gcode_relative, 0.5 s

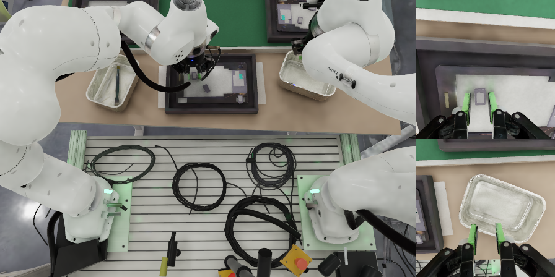R 380 -286 160, 18 -1 -98, 0 -100 1, 24. L 384 57 35, -1 0 -100, 5 -100 0, 24. Camera -144 10 973, 31 0 -95, 0 -100 0

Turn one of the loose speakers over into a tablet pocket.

T1 G91 G1 X2.1 Y5.2 Z0.7 A1.3 B0.9 C-2.8 S38.8
T2 G91 G1 X0.3 Y0.1 Z0.3 A0.0 B-0.3 C0.0 S0.0
